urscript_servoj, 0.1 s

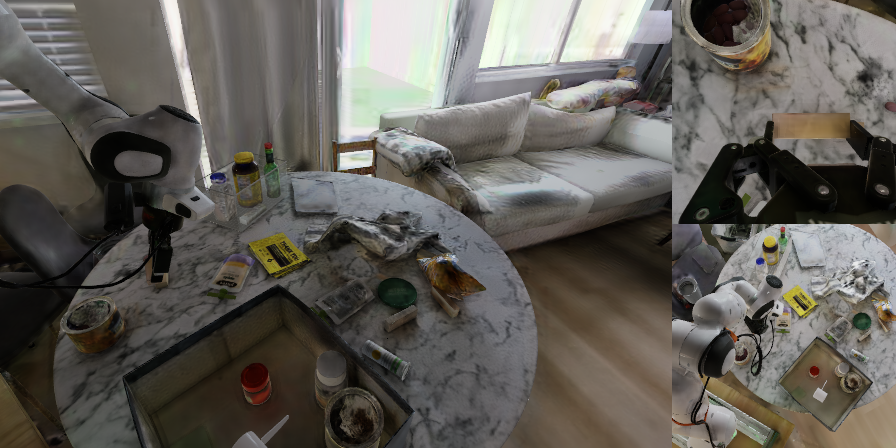R joints 19 17 -12 -131 22 129 15, 433 98 66, -34 19 -92, 43 90 3, 76. Camera 232 -527 556, 67 48 -57, 59 -81 1
servoj([0.3309, 0.2955, -0.2084, -2.2916, 0.3764, 2.2597, 0.2641])
rq_move(36)

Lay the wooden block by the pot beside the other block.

servoj([0.3248, 0.4143, -0.2111, -2.1128, 0.3976, 2.1663, 0.3454])
rq_move(152)
